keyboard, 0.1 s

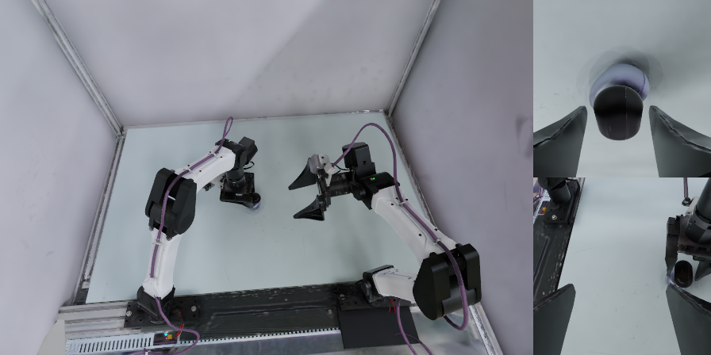R 64 717 408, -98 18 -11, -11 1 99, 85. L -75 912 530, 0 100 -2, 8 2 100, 57. Camera 956, -1 83 56, 100 2 0

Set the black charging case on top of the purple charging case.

L> z2
